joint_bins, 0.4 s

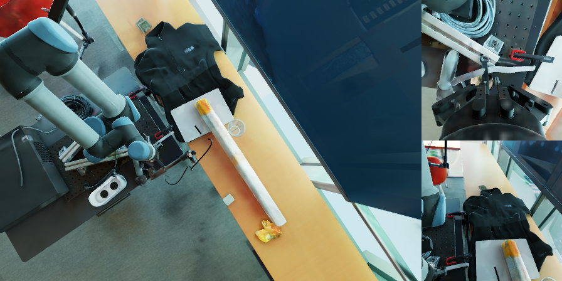R joints -266 -112 158 -135 -90 172, 146 -202 107, 0 1 -100, 98 20 0, 20. Camera 367 -390 1302, 5 8 -100, 85 -53 0

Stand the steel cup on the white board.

128 128 128 128 128 128 1
